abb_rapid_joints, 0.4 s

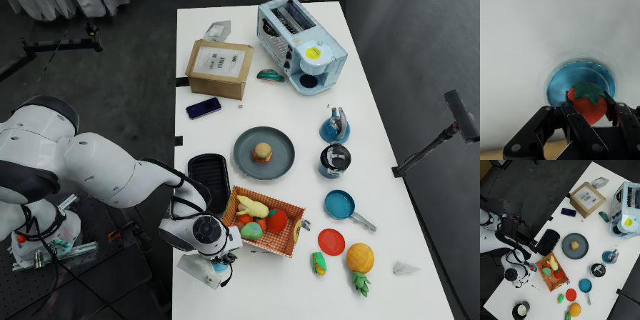R joints -28 30 -13 -126 17 155 -81, 408 -365 33, 0 1 -100, -47 88 1, 43. Camera 364 -575 1122, 26 39 -89, 84 -54 1
MoveAbsJ [-27.6,30.3,-12.5,-125.7,16.7,154.8,-80.7], vmax, fine, tool0;
g_MoveTo 42.7;

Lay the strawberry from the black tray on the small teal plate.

MoveAbsJ [-27.8,31.6,-12.4,-124.7,16.8,155.0,-80.8], vmax, fine, tool0;
g_MoveTo 3.3;
